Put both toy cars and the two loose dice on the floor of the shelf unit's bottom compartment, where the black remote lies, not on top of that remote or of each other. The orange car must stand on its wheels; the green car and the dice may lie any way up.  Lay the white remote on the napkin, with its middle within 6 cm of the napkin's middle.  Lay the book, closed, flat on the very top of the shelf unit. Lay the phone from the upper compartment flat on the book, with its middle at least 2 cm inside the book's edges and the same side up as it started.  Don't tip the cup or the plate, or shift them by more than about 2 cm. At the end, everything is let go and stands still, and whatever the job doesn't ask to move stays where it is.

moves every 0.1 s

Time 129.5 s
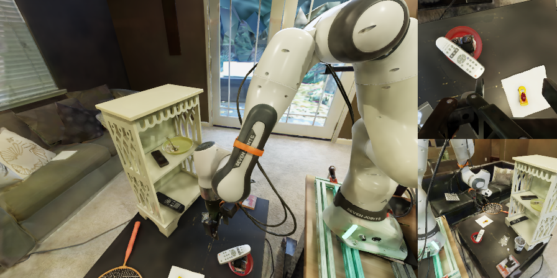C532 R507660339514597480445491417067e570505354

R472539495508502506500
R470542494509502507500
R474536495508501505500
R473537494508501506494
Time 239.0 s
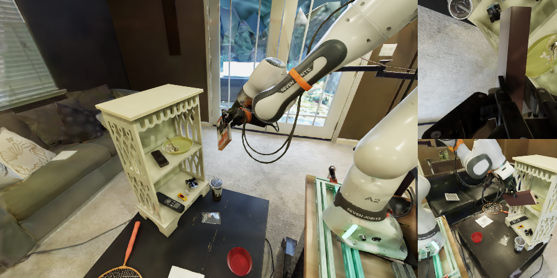C532 R516593428459582539409462484019e618487338

R492434488504514526490
R492435489503514527490
R492436491501514527490
R492438493499513527490
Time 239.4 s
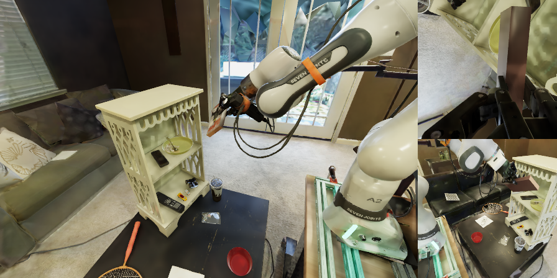C532 R510575424445569546420440495019e625489331

R492438494498513527490
R492439496496512528490
R491440497495512528490
R490440499494511528490
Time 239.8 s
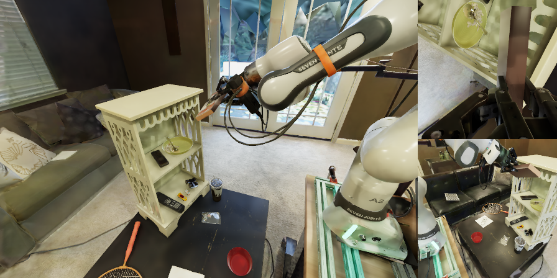C532 R505558421433556550439421506019e631490329

R488439501493510527490
R478441509492510526490
R468442517491510525490
R462460526493508518490
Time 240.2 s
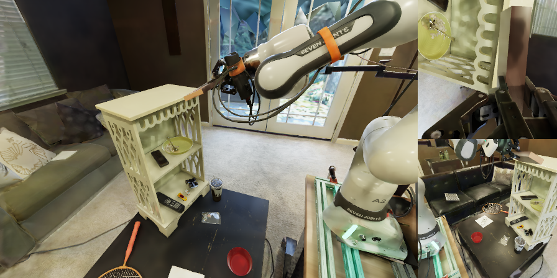C532 R498541420425543551460410517019e632489331

R458479535495506511490
R457494541497505507490
R466500538498504505490
R466504538499504504490
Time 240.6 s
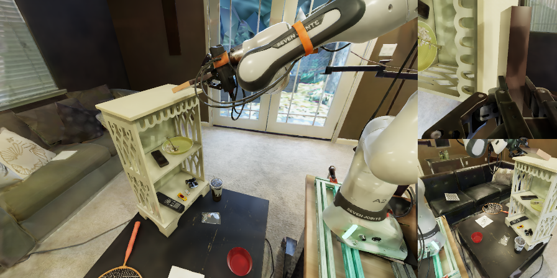C532 R487539426424541550465409522019e622487339

R465505538500503503490e455500533
R462505539501503503490
R467513536502503503490
R474521533502503503490
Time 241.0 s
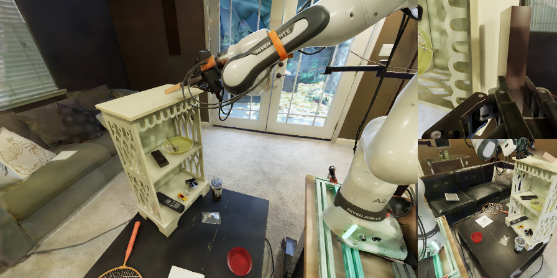C532 R478542432424542550466409524019e613487346

R484518526502503502490
R492516520502502502490
R498512515503502503490
R502512512502502502514
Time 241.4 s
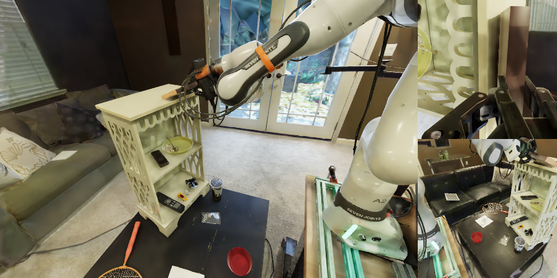C532 R473549436424541551466409523019e605489352

R504516510501502502500
R506514509
R507515509501502501509
R508512508502502501500
